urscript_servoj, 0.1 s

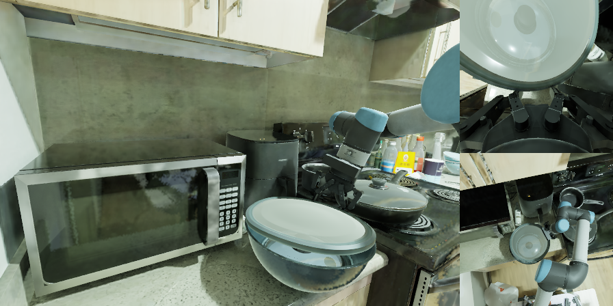R joints -205 -51 64 72 -286 46, 602 -63 116, 19 21 -96, 92 30 25, 62. Camera 171 486 407, 88 -44 -21, -44 -90 3
servoj([-3.5858, -0.8884, 1.1183, 1.2515, -4.9925, 0.8027])
rq_move(70)

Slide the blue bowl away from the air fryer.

servoj([-3.5574, -0.9133, 1.1776, 1.2122, -4.9898, 0.8298])
